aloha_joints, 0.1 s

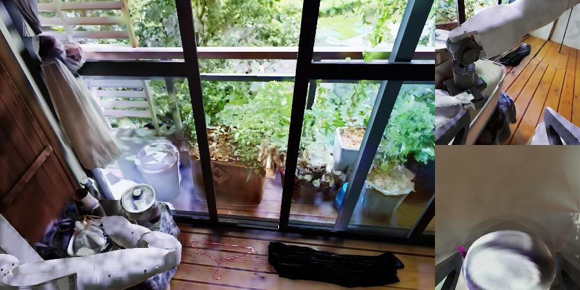R joints -46 -37 89 91 44 7 66, 461 -78 336, 5 -1 -100, 32 95 0, 89. L joints -13 71 -47 -136 39 -8 1, 252 63 599, 44 -87 -22, -86 -48 16, 70. Camera -215 -782 1713, 72 18 -67, 18 -98 -7
[-0.231, 1.241, -0.822, -2.374, 0.675, -0.134, 0.025, 0.78, -0.805, -0.652, 1.553, 1.589, 0.767, 0.115, 1.150, 0.99]

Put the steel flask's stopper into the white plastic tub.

[-0.231, 1.241, -0.822, -2.374, 0.675, -0.134, 0.025, 0.78, -0.812, -0.660, 1.542, 1.610, 0.760, 0.116, 1.169, 1.00]
